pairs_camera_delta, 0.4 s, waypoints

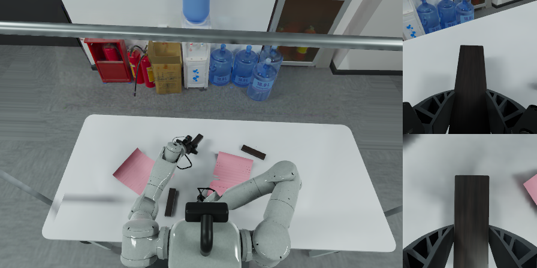R 20 407 1207, -18 38 91, 76 -53 38, 35. L -46 62 1416, 42 -15 89, 82 49 -30, 35. Camera 1277, 3 -55 -83

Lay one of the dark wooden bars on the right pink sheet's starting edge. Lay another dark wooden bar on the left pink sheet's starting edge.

R: position x=+21 y=-44 z=-30 rotation rx=+0.5 ry=-6.0 rz=-8.1 grip=-13 | L: position x=-49 y=+33 z=-59 rotation rx=+0.2 ry=+0.3 rz=+0.6 grip=-13
